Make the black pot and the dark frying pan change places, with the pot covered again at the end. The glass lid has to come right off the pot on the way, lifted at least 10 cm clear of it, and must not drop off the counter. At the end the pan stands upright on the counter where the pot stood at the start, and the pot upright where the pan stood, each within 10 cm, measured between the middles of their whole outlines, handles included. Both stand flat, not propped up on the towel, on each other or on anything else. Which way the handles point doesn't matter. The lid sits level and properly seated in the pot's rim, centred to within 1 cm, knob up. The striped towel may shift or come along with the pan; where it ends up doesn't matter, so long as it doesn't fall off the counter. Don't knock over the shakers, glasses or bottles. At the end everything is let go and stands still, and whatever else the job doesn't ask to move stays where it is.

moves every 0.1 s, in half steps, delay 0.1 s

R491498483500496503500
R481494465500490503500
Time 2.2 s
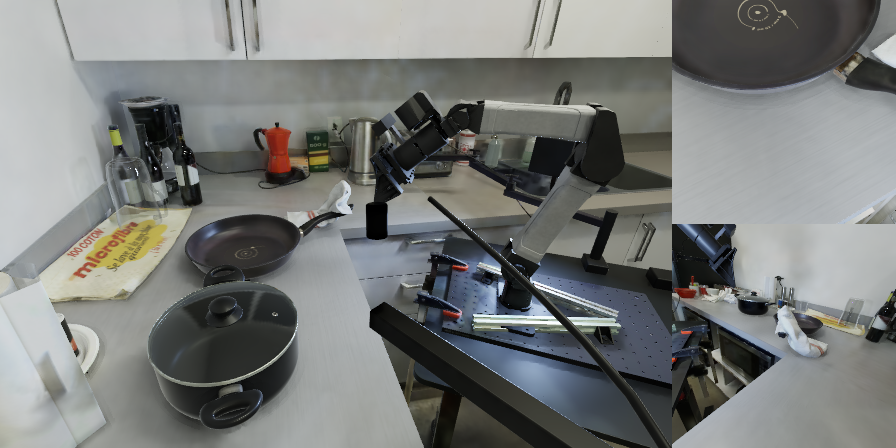C526 R525581448430567524532500595073

R455488423500480508500
R436482391500472514500
R417476364499466518500
R406476356497464520500
R399478354497464520500
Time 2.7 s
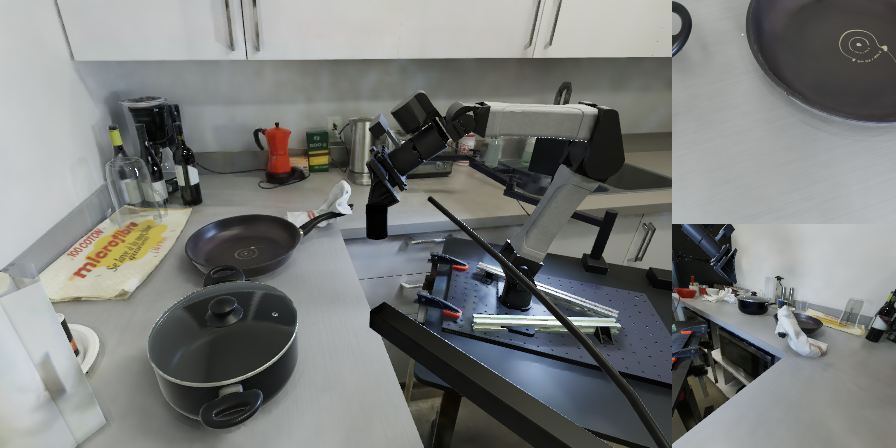C526 R514578424421561506509501600073

R398478353499466521500
R397476350497466523500
R396472349497464523500
R399472357497466523500
R405474363499466521500
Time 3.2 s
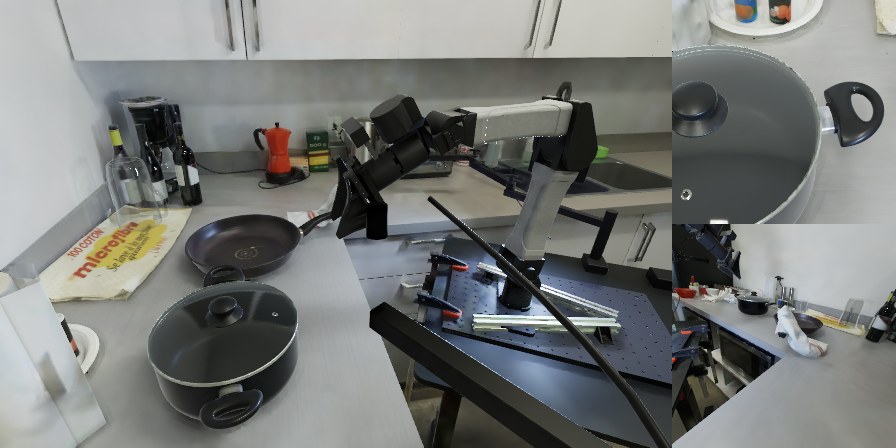C526 R497574395416551485483502599073

R428484394500472517500
R445492419502476513500
R470500457502486507500
R483504478500492503500
R491510489
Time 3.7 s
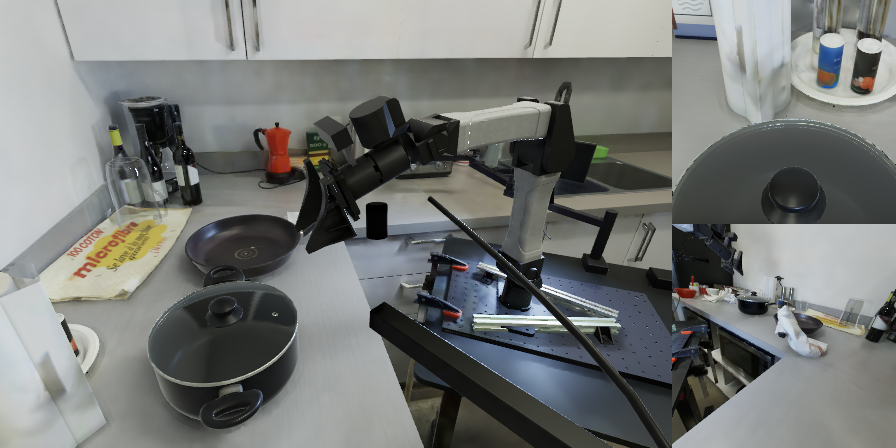C526 R486569378414542472469500595073

R493512493
R493514493
R493514493
R493514493
R496512496
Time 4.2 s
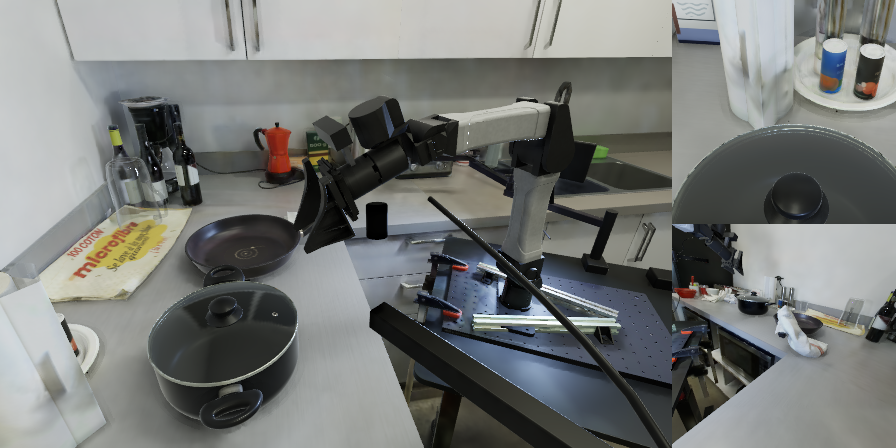C526 R485569377414542471468501595073

R499508499
hold
hold
hold
R486514497
R472526495
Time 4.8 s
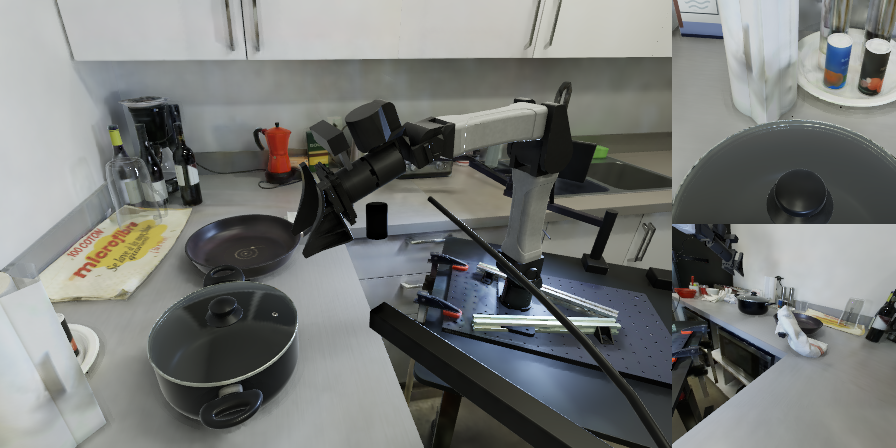C526 R484571377415543470467500594073

R438560487
R411588480501502499500
R388606478
R380608480
R387580482500504506500
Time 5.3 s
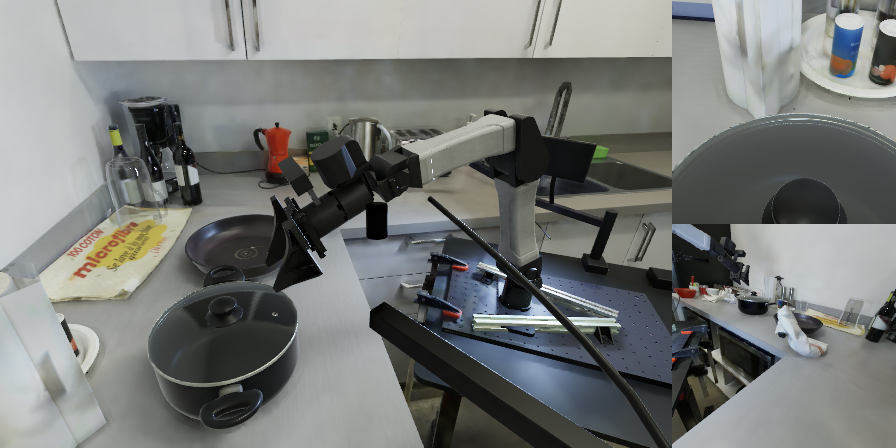C526 R470587372416546471467500594073

R394550480499504510500
R415520481497502511500
R430506485497502511500
R460500495499502507500
R480500500
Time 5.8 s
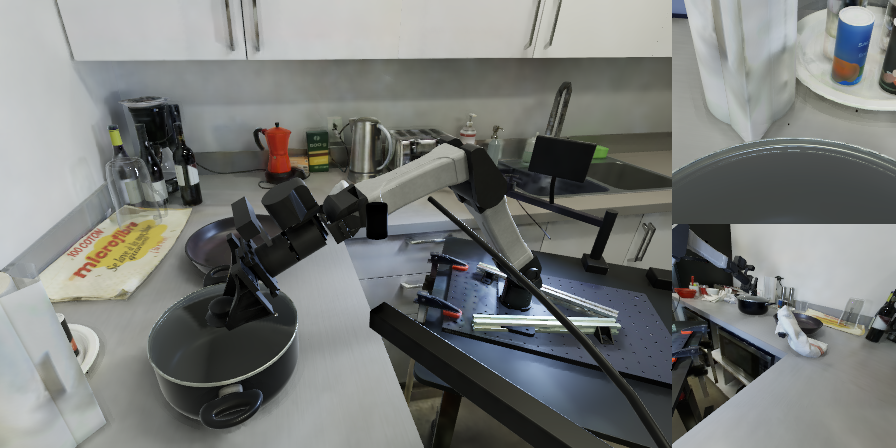C526 R453599368415543471468500595073

R493504504
R496506507
R496508507
R496508507
R497508506
R497508506
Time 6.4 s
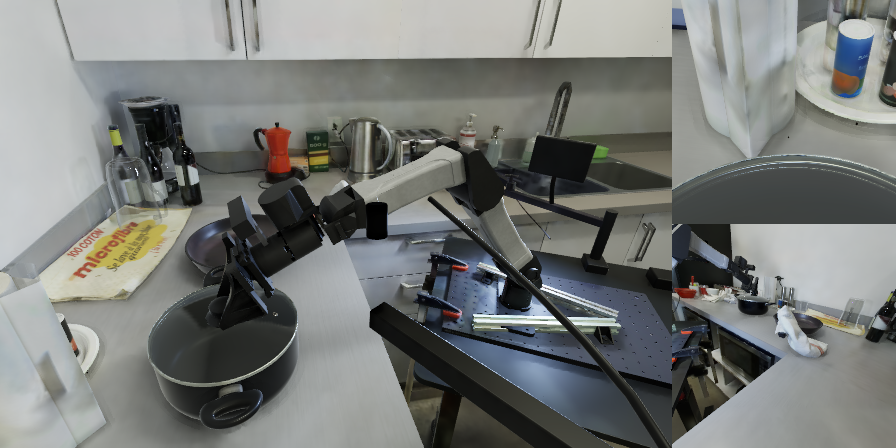C526 R451598367414542471468500595073

R499506504
R499502504
hold
hold
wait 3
R501502499499500499460
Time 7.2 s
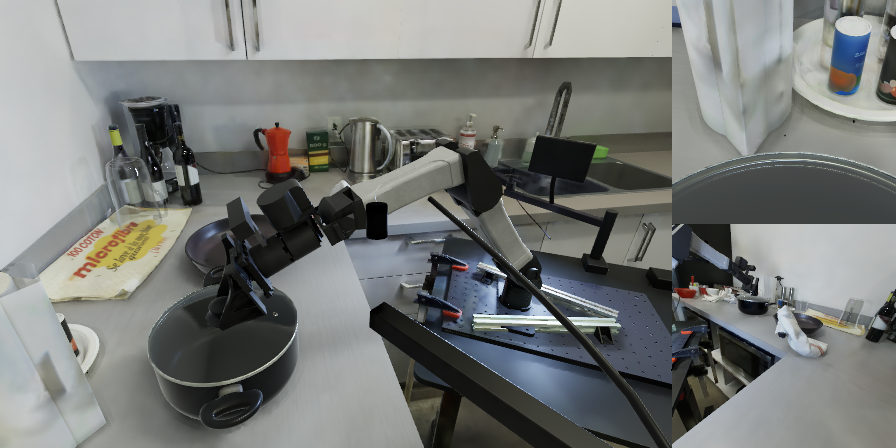C526 R451599368414543471468500595073

R503502500500500497460
R501502499499500499460
R503502497499500499460
R503502497500500500460
R501502499500500500460
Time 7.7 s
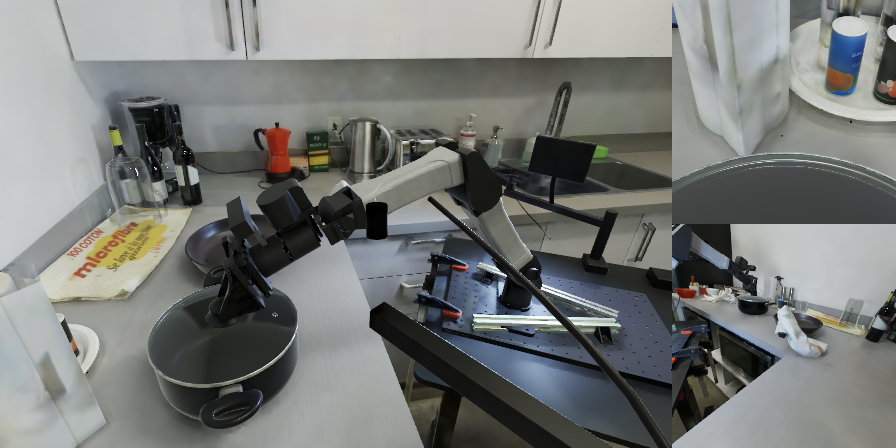C526 R451599368414543472468499595042

R503488497
R503472497
R501444499
R501416499
R500388497
R499366496496500510490
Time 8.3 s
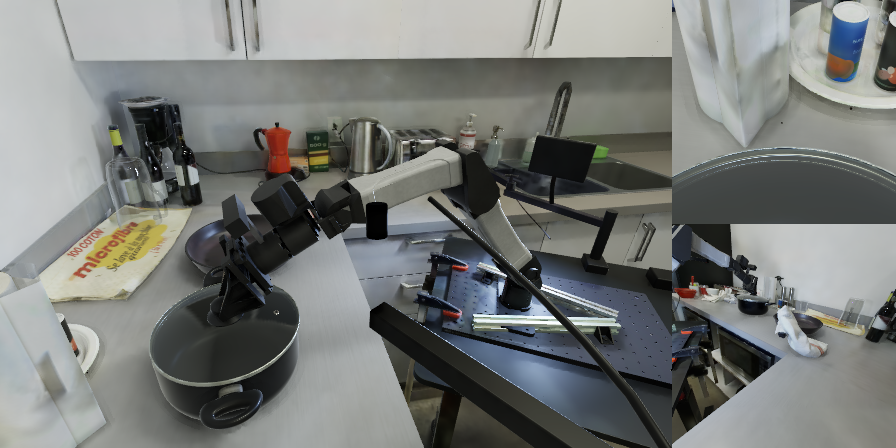C526 R452598369417549473468499595041

R504342499496500516490
R513324501493500521490
R540324511493500521490
R564330517493500521490
R570346520493500518490
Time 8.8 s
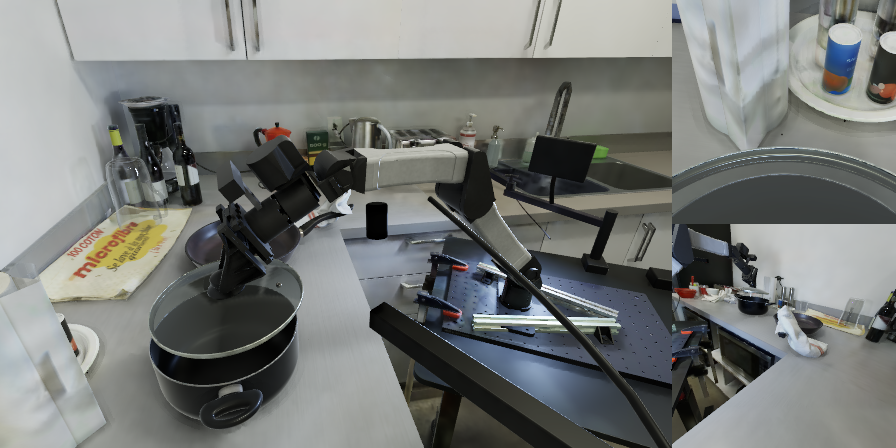C526 R454585369419552473468499595041

R564340517492500526490
R538342509489500531490
R520356503489500534490
R507374501489500531490
R504386499491500530490
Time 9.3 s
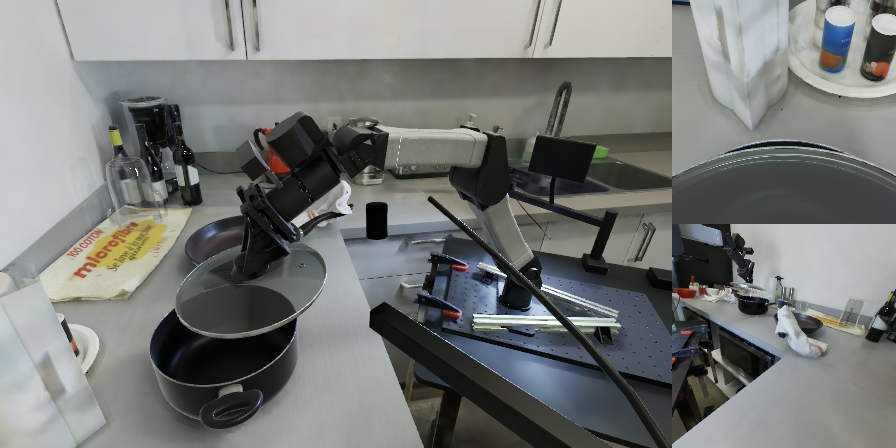C526 R463579372421556474468499595041

R504386499489500531490
R500384497489500531490
R499384499489500531490
R497392497489500531490
R494406497490500527490
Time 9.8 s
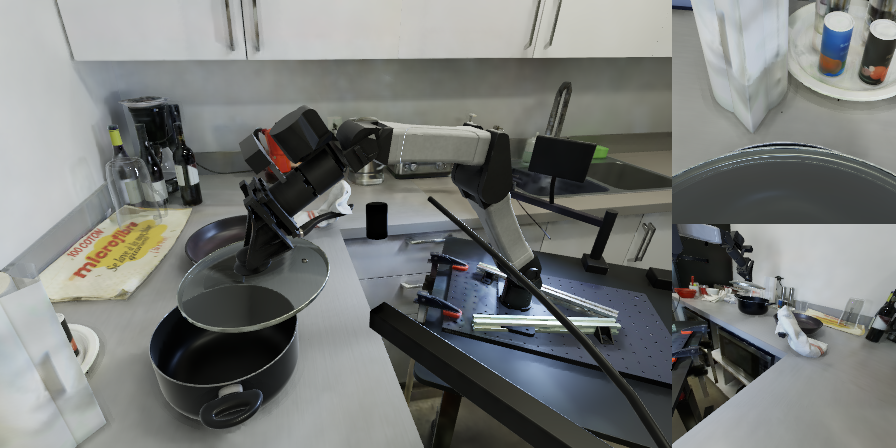C526 R464575373420554474468499595041

R491432497492500523490
R490466496496500513490
R490500496
R491520497
R493526499
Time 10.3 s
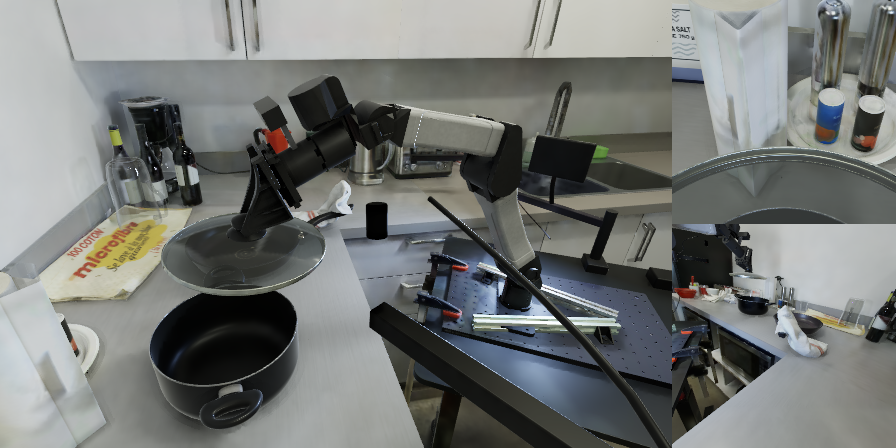C526 R464561373413541472468499595041

R494524497
R494524497
R494524497
R496524499
R497520500
R500512500
R501506501
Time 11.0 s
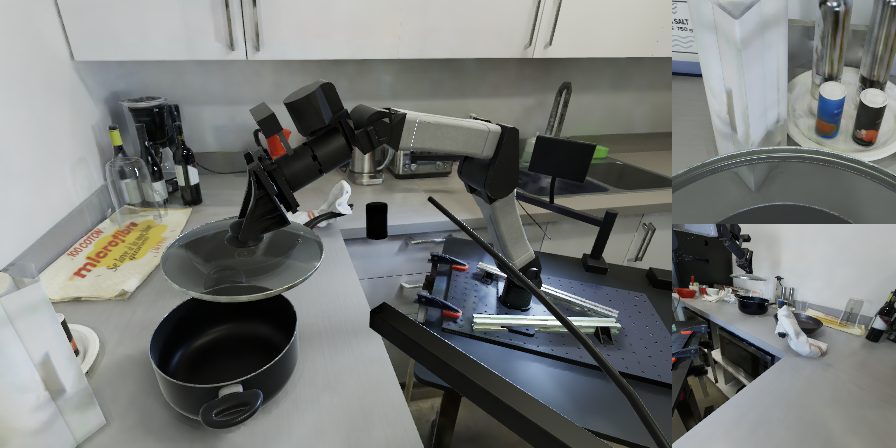C526 R463564372414543472468499595041

hold
hold
hold
hold
hold
R503496500
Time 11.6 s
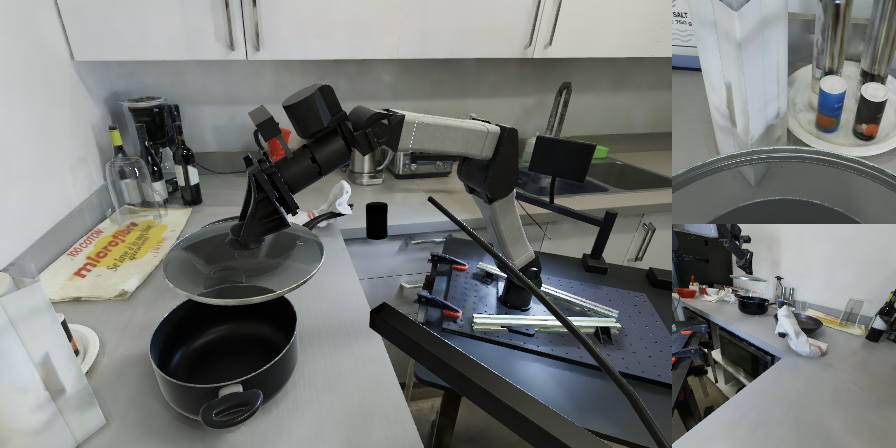C526 R463565372415544472468499595041

R501496501
R501496501
R501496501
R500496517499504501490
R496496535499506501490
R493496579499514501490
R489498623499524501490
R487494666500532503490
R484480688500536506490
R487462691500538511490
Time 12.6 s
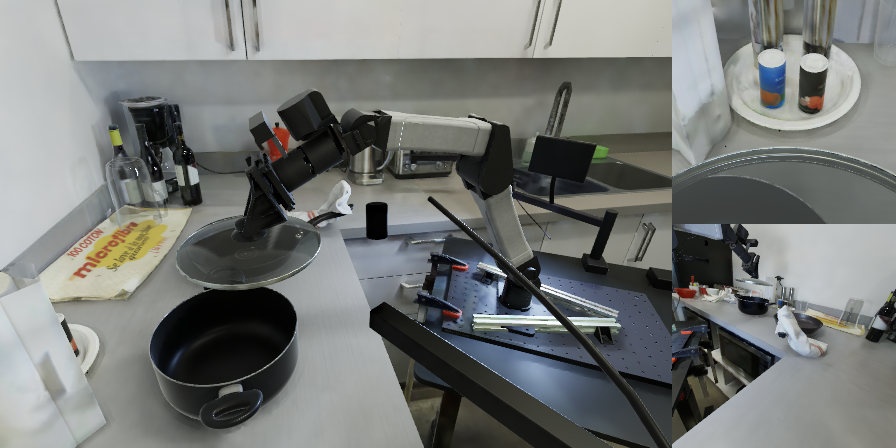C526 R459570395414549485483500599041

R490456685500536514490
R501458677502536513490
R511460672502534513490
R526462671502536510490
R539464672503536511490
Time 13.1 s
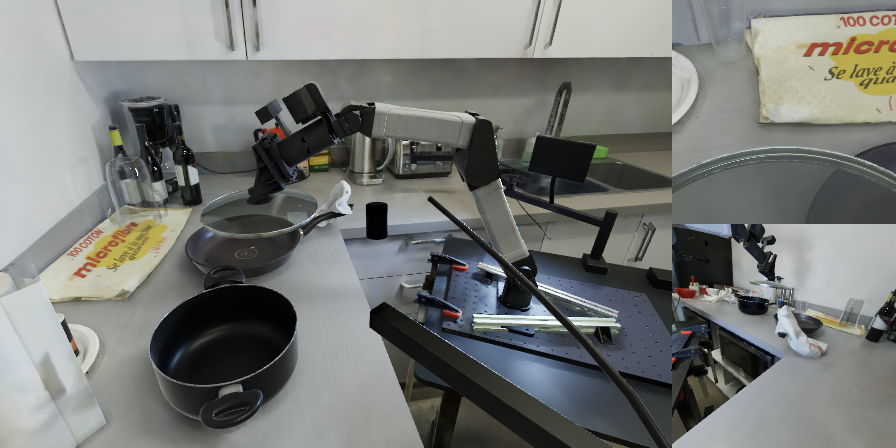C526 R457570430412548506506500600041

R559464669503538511490
R574466664503538511490
R588464656504538510490
R595462649503538511490
R604464643504536513490
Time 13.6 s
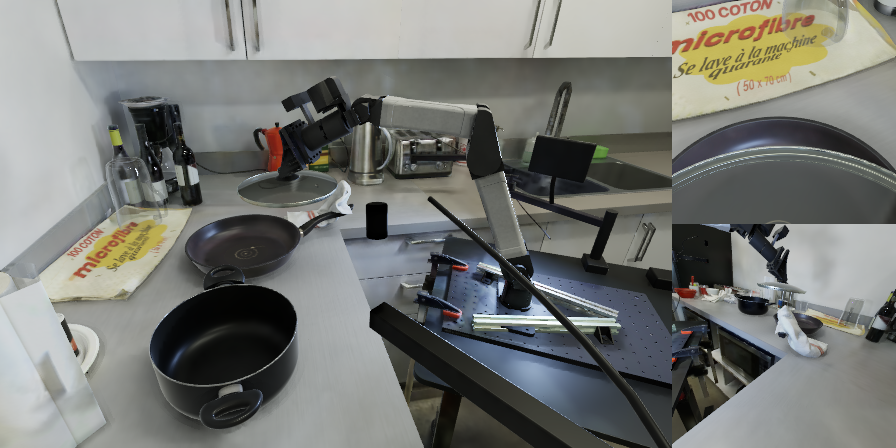C526 R469570464417548528532500595041

R607468640506536511490
R608470639504536510490
R605474639506534508490
R605478636506534508490
R607482634504534507490
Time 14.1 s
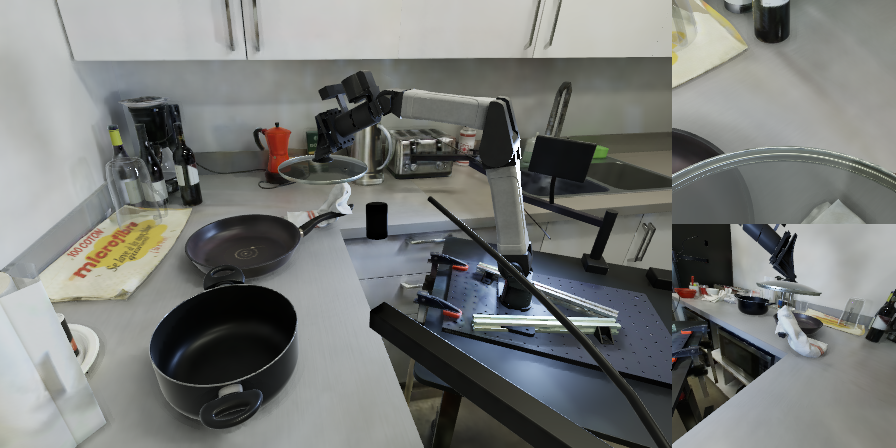C526 R493568498428546551558500581041

R608482633506532506490
R607482631506532506490
R601482632506530506490
R597482636506530506490
R590490640504530504490
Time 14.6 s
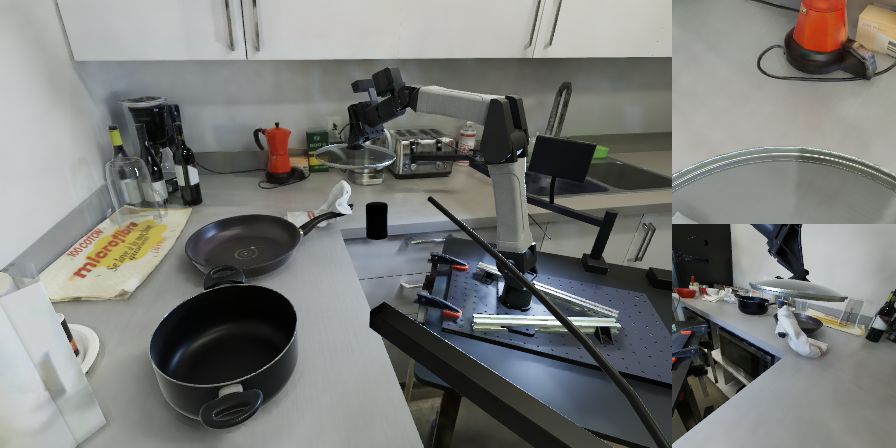C526 R515565524442544568576500565041

R591508642501530501490
R585546630497528497490
R579576619493526496490
R544628579493514496490
R508658549497506497490
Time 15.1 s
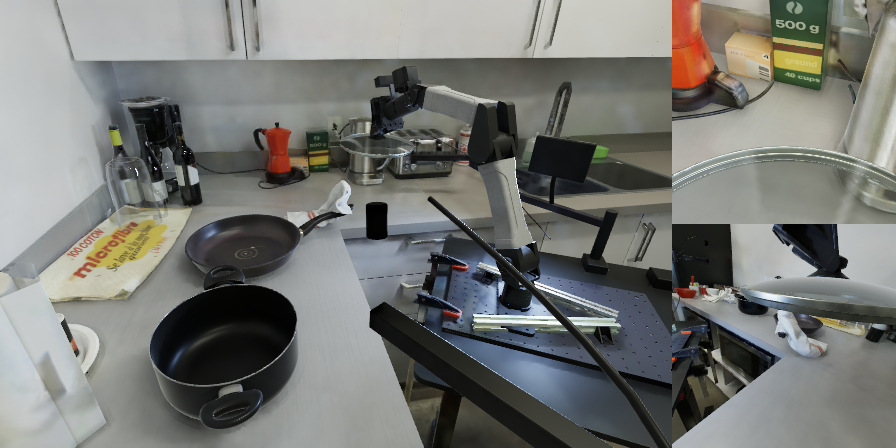C526 R535570553458543580589500546041

R485678527
R469676515
R464654520511494505490
R465640530517496508490
R474618530517498508490
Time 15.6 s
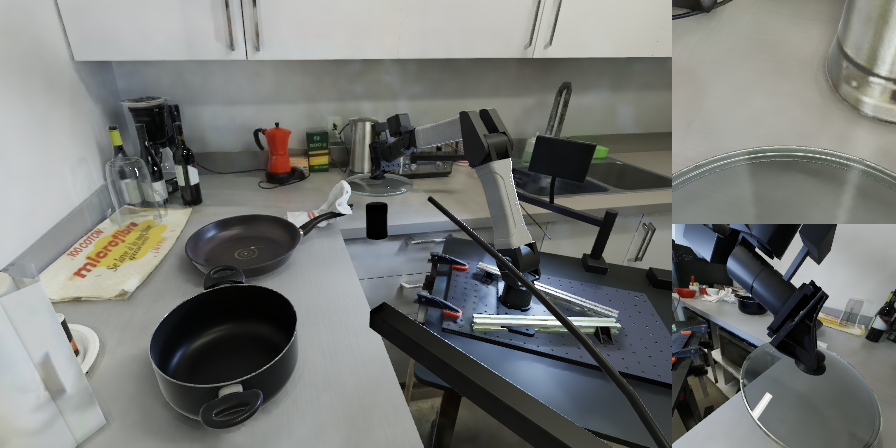C526 R534605554460550577589500546041

R479604524514498508490
R483574517513498507490
R486550512513498507490
R490524507511498505490
R490510504510498504490
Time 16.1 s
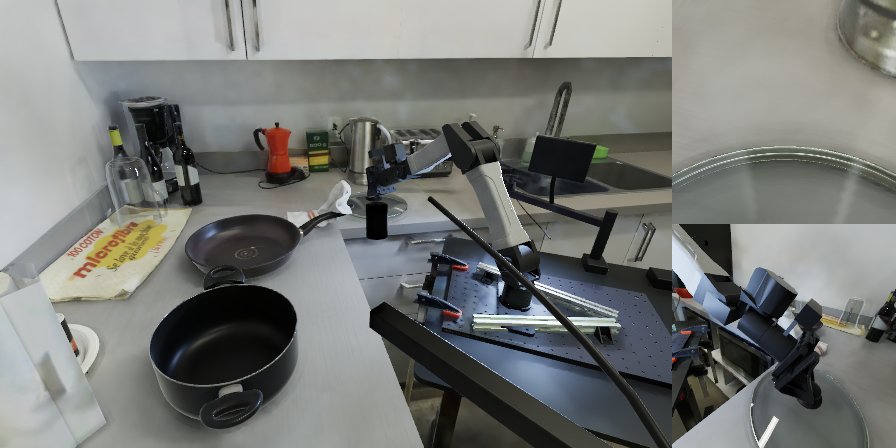C526 R532623557459546579589500546041

R492508500507498504490
R494514497
R496520493
R497522492
R497522492
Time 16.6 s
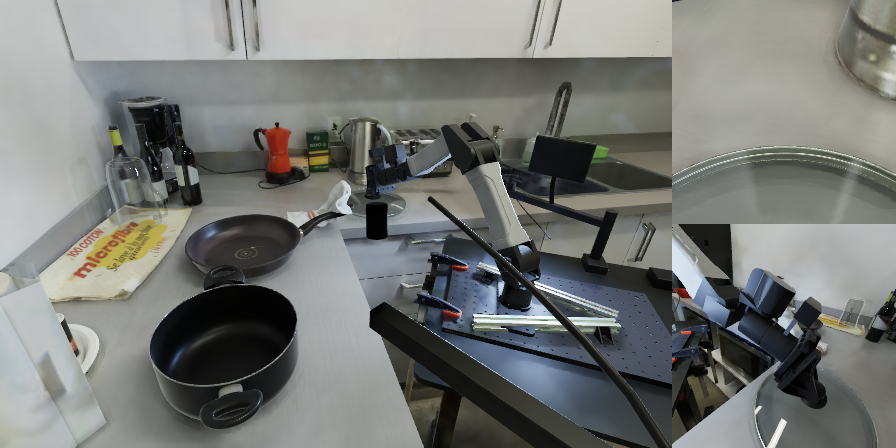C526 R532622558458542580589500546041

R497518494
R497510497
hold
hold
R501504499
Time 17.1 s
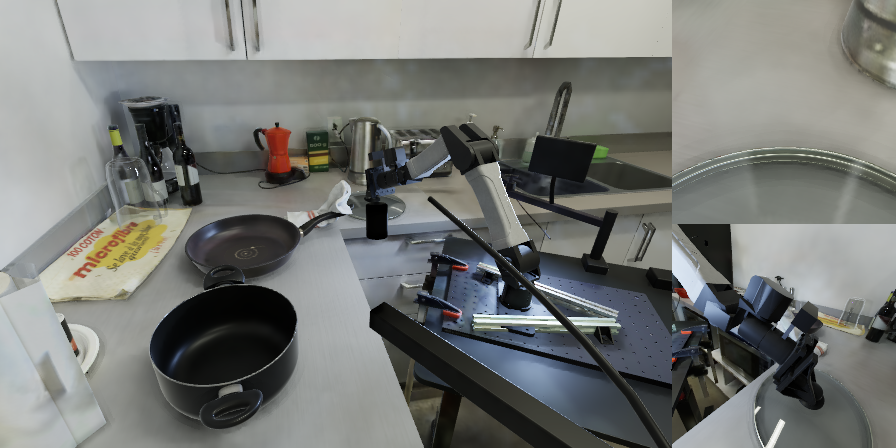C526 R531624557458542580589500547041

R501504499
R501504499499500499525
R501504499499500499525
R501504499499500499524
R506518491493500496507
R510530484487500493500
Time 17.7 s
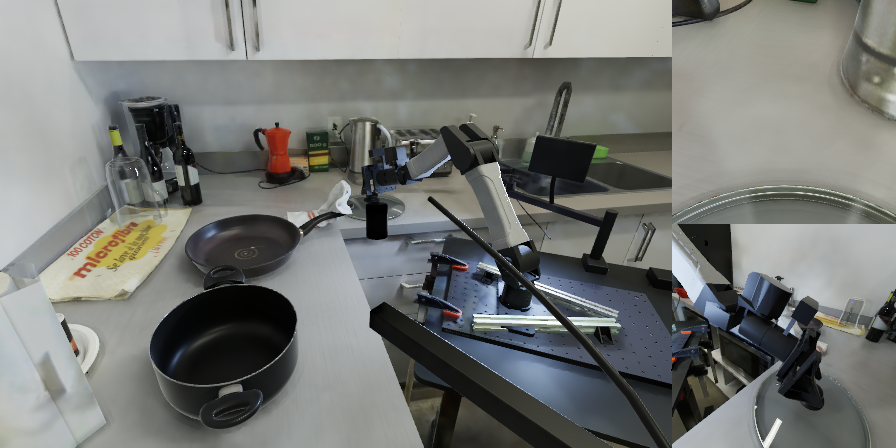C526 R530620559456536582588500547067

R510532484486500492500
R510532484486500492500
R510530484487500493500
R514510477489500495500
R517490471493500496500
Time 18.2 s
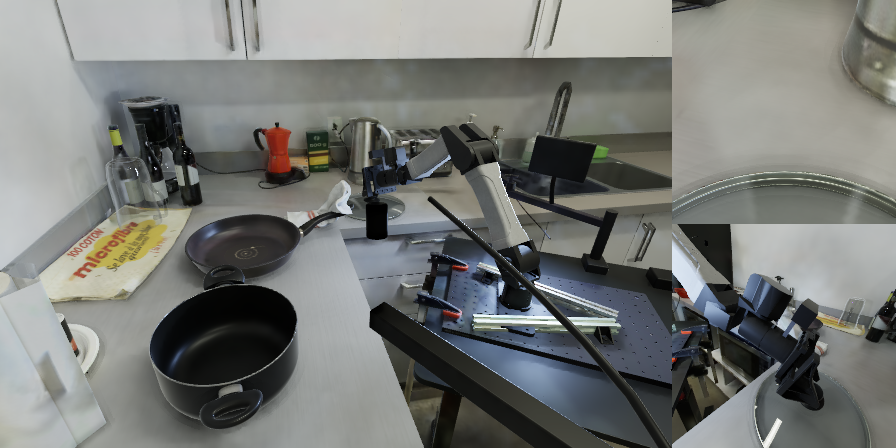C526 R531623558457541581588500547065

R525454449
R534418430499498499500
R530390403498490493500
R520380385500482489500
R508394360495472479500
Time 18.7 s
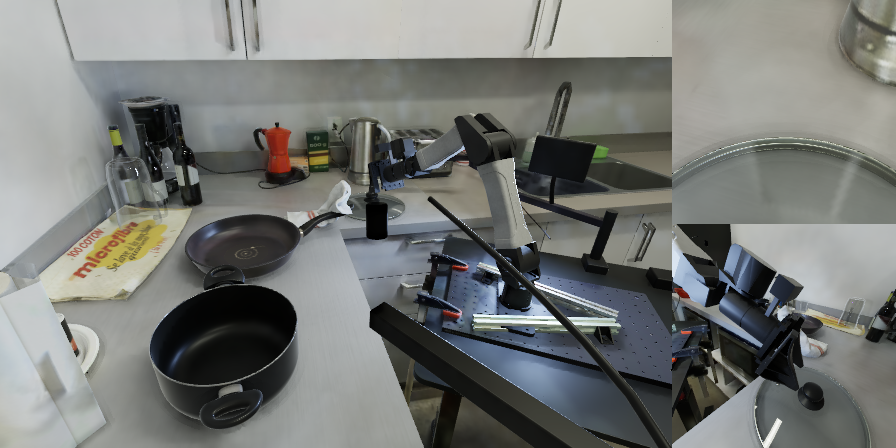C526 R536609545456544579587499549065

R502420340490464470500
R499448329485460461500
R502468323484458456500
R500486319488454452500
R499496315492450451500
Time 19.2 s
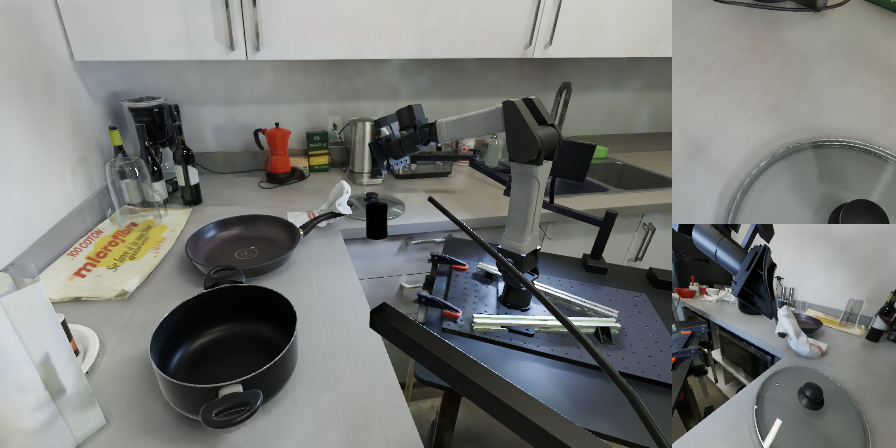C526 R532589518446550568573487567065

R490510315499444449500
R485516318506442450500
R478528325513440452500
R476534335521438453500
R474534343528438454495
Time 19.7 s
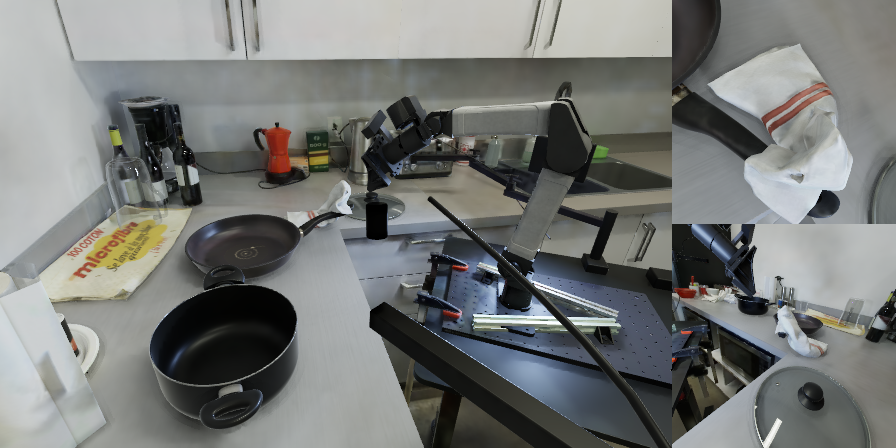C526 R523585479435561544534471590065

R472530350531440457495
R468524355532440459495
R468520358533440460500
R463518363535440461500
R454514366536440463500
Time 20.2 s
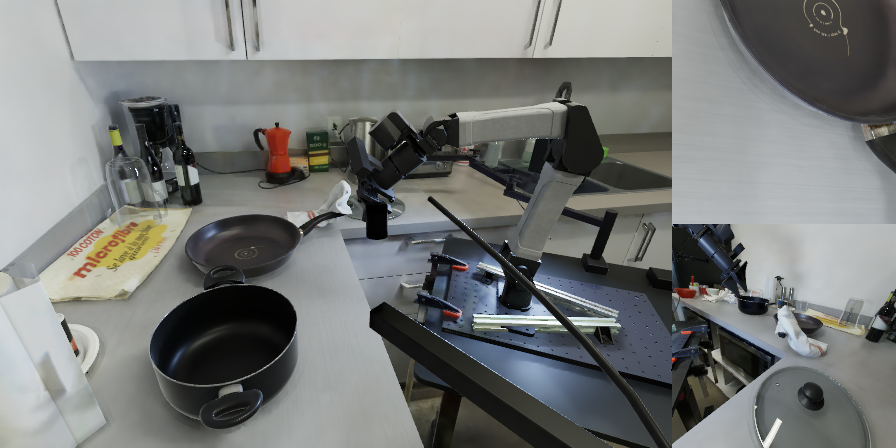C526 R514589443434571522480455587057

R451514366536440466500
R453514365536438466500
R453514365536438466500
R451516363536436466500
R451518363536436466495
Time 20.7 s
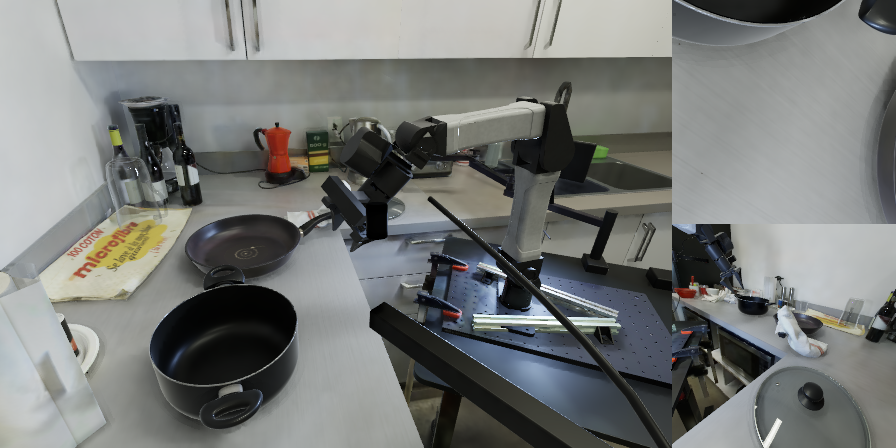C526 R502590410442581507436449558057

R453520362538434464495
R459520373536436466495
R466522383535440467500
R483524420529452470500
R495524448524464473500
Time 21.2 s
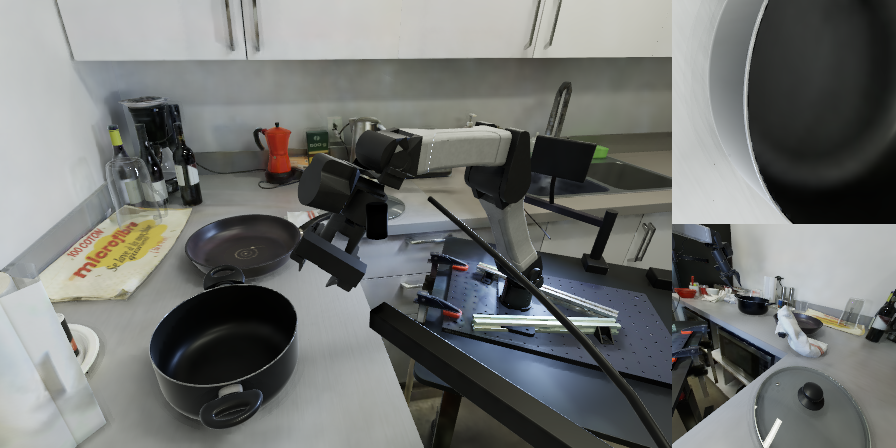C526 R488590376454589499412454514050

R510524484519478477500
R514522505514488483500
R516522515511494486500
R509520511508498489500
R504518507506498491500
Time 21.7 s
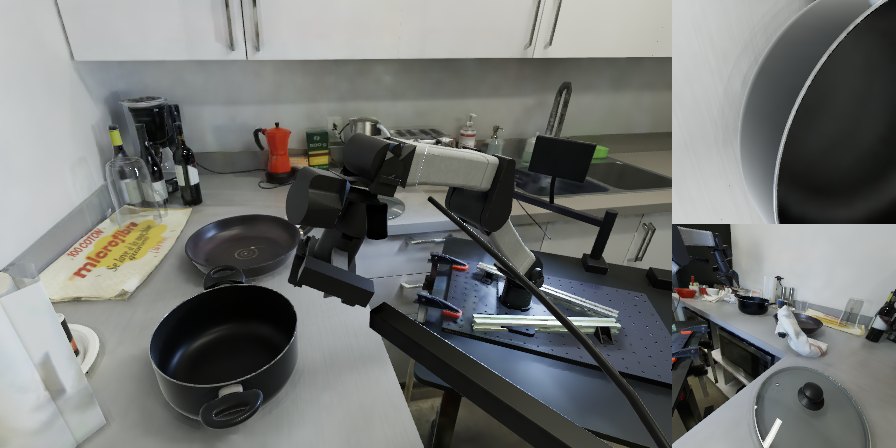C526 R489591373461592500408461502050

R499516504504500496500
R499518504
R497518503
R494512503
R493504502
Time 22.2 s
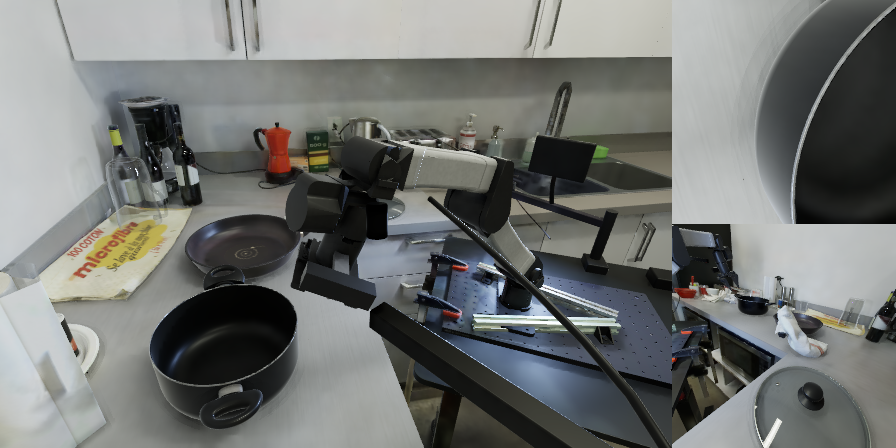C526 R490593373463593502407463501050

R493502502
R494500500
R496500499
hold
hold
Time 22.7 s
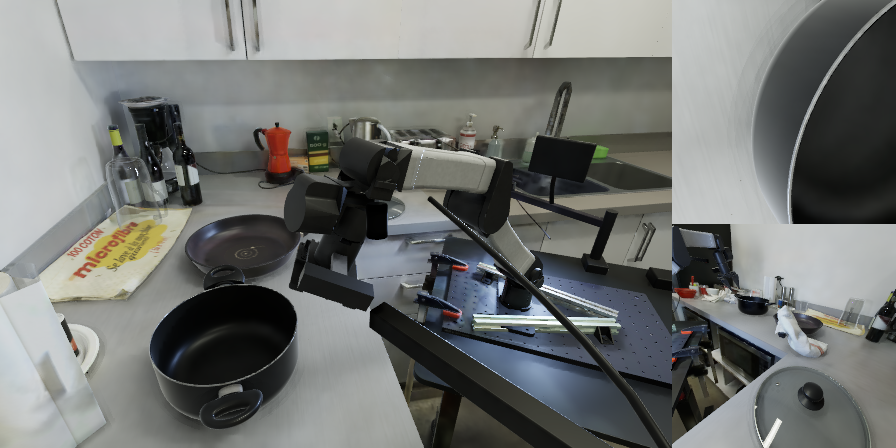C526 R489593373463593502407463501050

hold
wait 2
R493514502500500497500
R486530503
R473556505500500492500
R463574506498500490500
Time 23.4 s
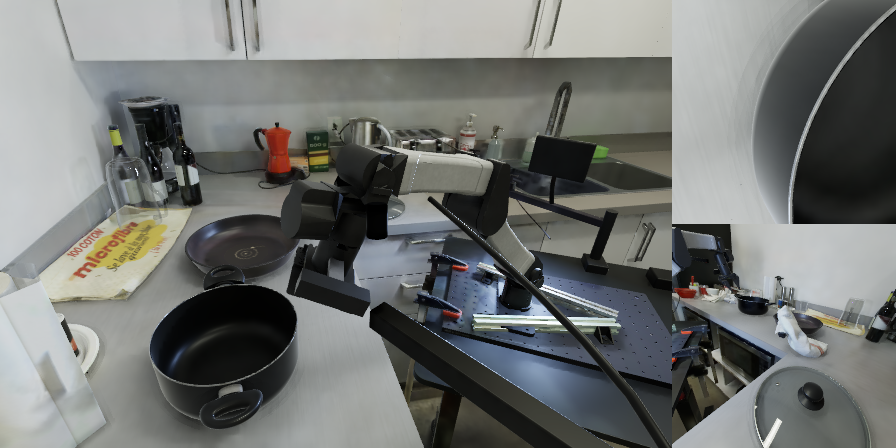C526 R488597374465594503406465502050

R465584502497498486500
R475582498494498486500
R483570489493496487500
R487562485490496490500
R491556486491496489500
